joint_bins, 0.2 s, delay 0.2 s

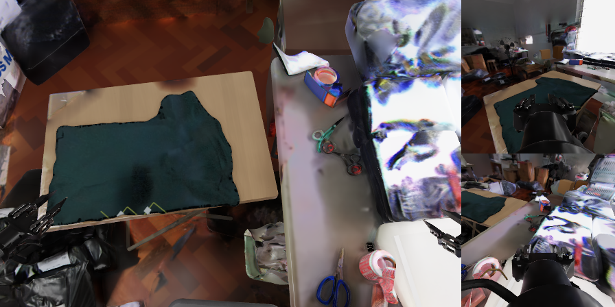R joints -107 28 93 96 33 -29 -64, 423 -521 214, 71 36 -61, 53 -84 12, 53. L joints 100 -45 -83 -108 -42 23 51, 417 448 203, 85 -42 -33, -46 -89 -5, 35. Camera 159 -21 1074, 43 3 -90, 7 -100 0

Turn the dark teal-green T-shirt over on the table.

126 129 128 143 124 127 135 151 130 135 127 133 131 125 134 70
